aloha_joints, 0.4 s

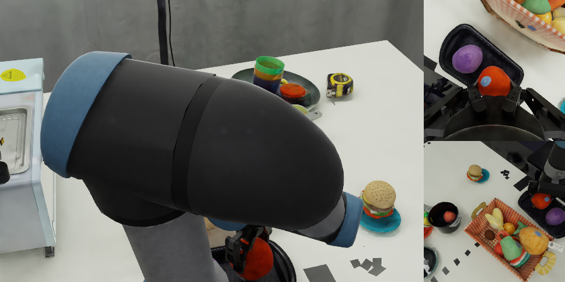R joints -220 -105 154 -138 -90 -74, 276 -57 73, 0 0 -100, 56 -83 0, 66. Camera -411 234 915, 76 -24 -61, -30 -95 0
[-3.841, -1.837, 2.681, -2.413, -1.570, -1.299, 0.78]

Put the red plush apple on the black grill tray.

[-3.840, -1.750, 2.709, -2.526, -1.571, -1.299, 0.31]
